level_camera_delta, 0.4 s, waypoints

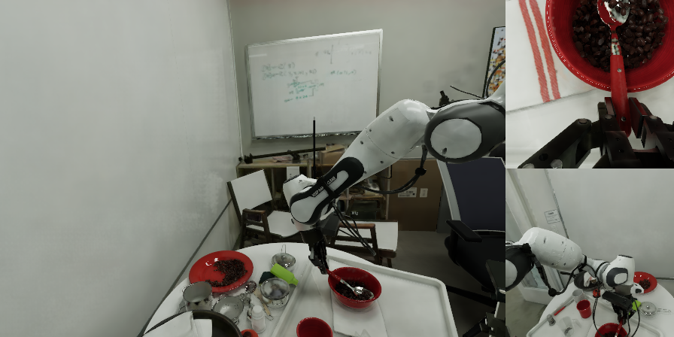R 213 577 745, 28 95 -17, -49 -1 -87, 17. Camera 661, -2 25 97, 100 7 0

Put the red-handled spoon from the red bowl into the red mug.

R483396482510499516483
